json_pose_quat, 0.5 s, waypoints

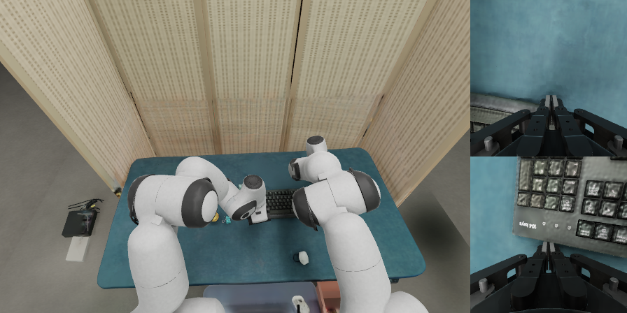R 658 -320 28, -3 -29 -95, -20 94 -28, 1. L 459 20 29, 6 -8 -100, -19 98 -9, 2. Camera -76 73 1077, 66 4 -75, 3 -100 -3
{"right": {"position": [0.658, -0.320, 0.028], "rotation": [0.031, 0.095, -0.984, 0.147], "gripper": 0.001}, "left": {"position": [0.459, 0.020, 0.029], "rotation": [0.026, -0.098, 0.994, -0.041], "gripper": 0.002}}

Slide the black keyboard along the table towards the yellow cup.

{"right": {"position": [0.608, -0.375, 0.074], "rotation": [0.013, 0.092, -0.994, 0.055], "gripper": 0.000}, "left": {"position": [0.441, 0.058, 0.132], "rotation": [0.024, -0.096, 0.994, -0.046], "gripper": 0.042}}
